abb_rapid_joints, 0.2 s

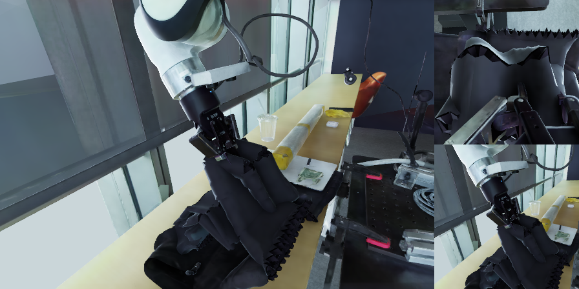R joints 25 43 -7 -74 13 88 14, 555 242 223, -50 -1 -87, -2 100 0, 31. Camera 341 578 444, 54 -73 -41, -82 -56 -9
MoveAbsJ [24.6,42.7,-7.0,-74.5,12.8,88.3,14.3], vmax, fine, tool0;
g_MoveTo 31.3;

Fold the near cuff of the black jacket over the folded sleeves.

MoveAbsJ [24.4,42.6,-6.7,-74.4,12.8,88.3,14.6], vmax, fine, tool0;
g_MoveTo 0.0;
